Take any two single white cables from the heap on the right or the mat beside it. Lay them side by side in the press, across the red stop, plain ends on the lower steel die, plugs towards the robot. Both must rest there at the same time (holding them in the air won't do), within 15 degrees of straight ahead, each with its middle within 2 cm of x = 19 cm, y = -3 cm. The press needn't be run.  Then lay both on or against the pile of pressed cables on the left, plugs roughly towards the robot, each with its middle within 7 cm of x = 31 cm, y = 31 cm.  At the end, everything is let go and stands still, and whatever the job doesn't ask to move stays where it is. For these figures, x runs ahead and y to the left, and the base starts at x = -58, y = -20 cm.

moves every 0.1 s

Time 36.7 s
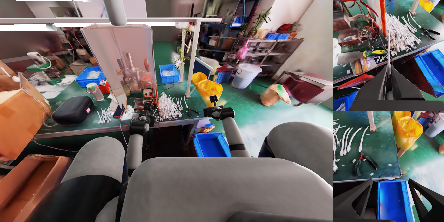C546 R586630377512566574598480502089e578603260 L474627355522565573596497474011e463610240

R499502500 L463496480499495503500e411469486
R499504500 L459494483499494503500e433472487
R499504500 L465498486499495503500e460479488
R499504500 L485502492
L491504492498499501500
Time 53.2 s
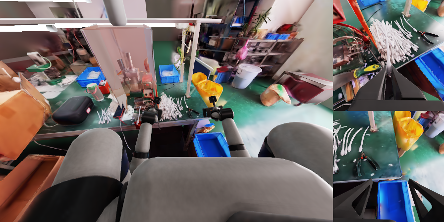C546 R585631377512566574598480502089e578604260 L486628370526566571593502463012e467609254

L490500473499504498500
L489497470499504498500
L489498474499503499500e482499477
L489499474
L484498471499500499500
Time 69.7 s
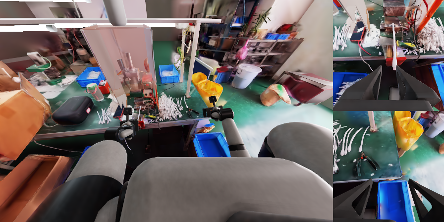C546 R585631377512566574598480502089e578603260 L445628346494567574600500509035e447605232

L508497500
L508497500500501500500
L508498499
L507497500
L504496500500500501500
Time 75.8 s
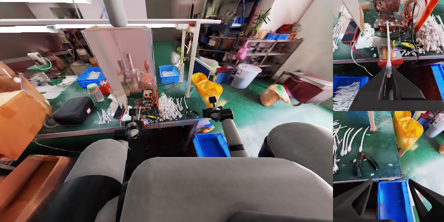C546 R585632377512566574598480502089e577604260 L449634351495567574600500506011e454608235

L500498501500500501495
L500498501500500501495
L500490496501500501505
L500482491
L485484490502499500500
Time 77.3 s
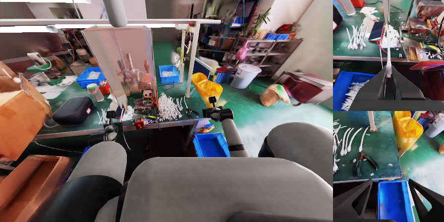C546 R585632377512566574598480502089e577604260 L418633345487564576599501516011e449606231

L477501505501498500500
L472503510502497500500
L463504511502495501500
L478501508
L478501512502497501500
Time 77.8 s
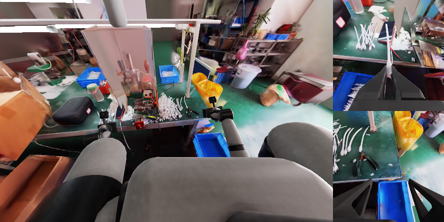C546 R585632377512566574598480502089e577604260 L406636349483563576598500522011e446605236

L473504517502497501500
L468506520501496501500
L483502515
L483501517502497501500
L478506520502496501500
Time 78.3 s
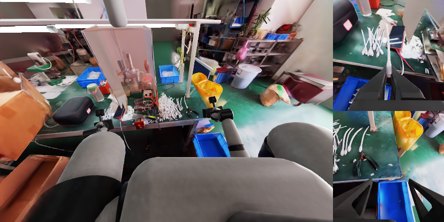C546 R585632377512566574598480502089e577604260 L393639357477561576596500528011e443603245

L471507523501495501500
L482501516501497501500
L483502517502497501500
L479507519502497501500
L477509518501496501500
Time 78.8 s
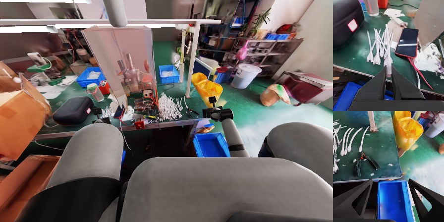C546 R585632377512566574598480502089e577604260 L382644365472560574594501535011e440600257

L485502516
L491503513
L493508510501500500500
L494510507
L496506507
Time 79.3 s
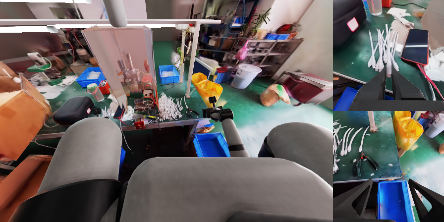C546 R585632377512566574598480502089e577604260 L377649370470560574593501537011e439596265

L497503508501500500500
L499500505
L500501504
L500505504
L499506504
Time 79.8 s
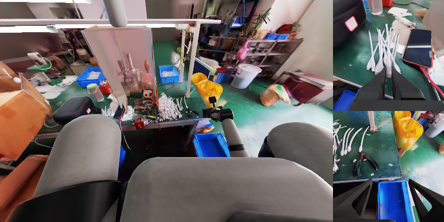C546 R585632377512566574598480502089e577604260 L376651371470560574593500538011e439594269

L499505504
L500502504
L501499503
L502498502
L502499501
hold
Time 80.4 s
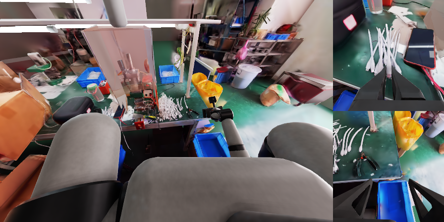C546 R585632377512566574598480502089e577604260 L375652372470560574593500538011e439593271

L501501500500500500514
L501500501500500500512
L501499501500500500507
hold
hold
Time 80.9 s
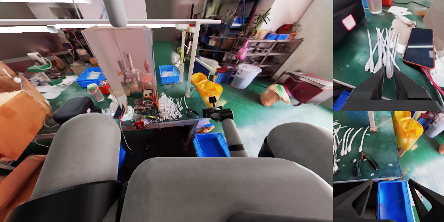C546 R585632377512566574598480502089e577604260 L376652372470559575593500537022e439593270

L500498500
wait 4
L500492497
L500485495
L501473488
L502470479
L504469476
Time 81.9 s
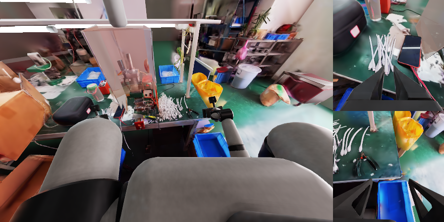C546 R585632377512566574598480502089e577604260 L379640369471559576593499536022e439597263

L507472475
L506480480
L504487485
L501494491
L498498495
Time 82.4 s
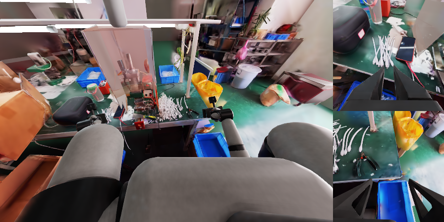C546 R585632377512566574598480502089e577604260 L381632363471559575593500537022e440600255

L498499497
L498499497
L498499498
L498499498
L498499498
L498499498
hold
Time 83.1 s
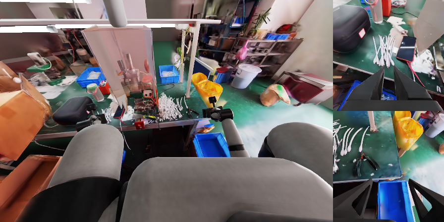C546 R585632377512566574598480502089e577604260 L381632362470559575593500537022e440600255

hold
hold
hold
hold
hold
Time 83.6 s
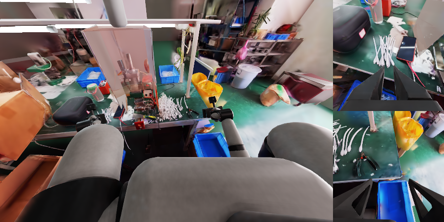C546 R585632377512566574598480502089e577604260 L381632362470559575593500537022e440600255

hold
hold
hold
hold
hold
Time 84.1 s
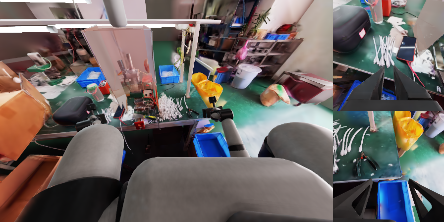C546 R585632377512566574598480502089e577604260 L381632362470559575593500537022e440600255

done
